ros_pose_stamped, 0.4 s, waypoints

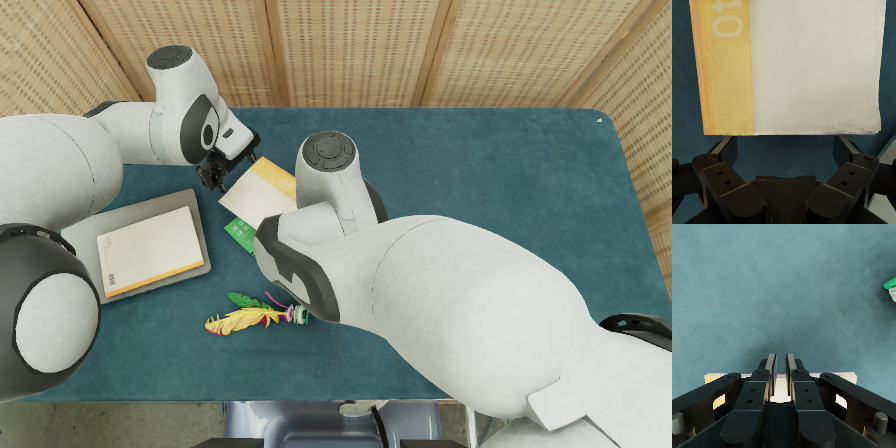R 500 32 92, 4 7 -100, -81 59 1, 10. L 641 218 71, -6 -10 -99, -79 61 -1, 85. Camera 211 0 851, 37 0 -93, 1 -100 1
right_pose: {position: {x: 0.4997, y: 0.0323, z: 0.0917}, orientation: {x: -0.451, y: 0.892, z: 0.024, w: 0.036}}
right_gripper: {position: 0.0101}
left_pose: {position: {x: 0.6411, y: 0.2177, z: 0.0710}, orientation: {x: 0.442, y: -0.895, z: 0.030, w: 0.049}}
left_gripper: {position: 0.0849}

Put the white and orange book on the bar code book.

right_pose: {position: {x: 0.5137, y: 0.0948, z: 0.0889}, orientation: {x: -0.528, y: 0.847, z: 0.029, w: 0.044}}
left_pose: {position: {x: 0.5970, y: 0.2704, z: 0.0732}, orientation: {x: 0.531, y: -0.846, z: 0.029, w: 0.043}}
left_gripper: {position: 0.0850}
